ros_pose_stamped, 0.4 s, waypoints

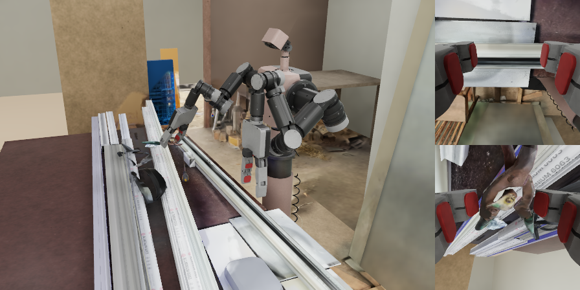R 496 -336 130, 27 -47 -84, 86 50 0, 74. L 344 423 182, 1 0 -100, 2 -100 0, 106. Camera 946 1678 866, -32 -88 -34, -94 34 0
right_pose: {position: {x: 0.4964, y: -0.3361, z: 0.1303}, orientation: {x: 0.479, y: 0.832, z: -0.140, w: 0.243}}
right_gripper: {position: 0.0744}
left_pose: {position: {x: 0.3443, y: 0.4227, z: 0.1823}, orientation: {x: 1.000, y: 0.011, z: 0.005, w: 0.002}}
left_gripper: {position: 0.1060}

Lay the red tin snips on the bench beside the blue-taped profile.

right_pose: {position: {x: 0.4868, y: -0.2851, z: 0.1413}, orientation: {x: 0.311, y: 0.908, z: -0.086, w: 0.268}}
right_gripper: {position: 0.0615}
left_pose: {position: {x: 0.3443, y: 0.4227, z: 0.1823}, orientation: {x: 1.000, y: 0.011, z: 0.006, w: 0.002}}
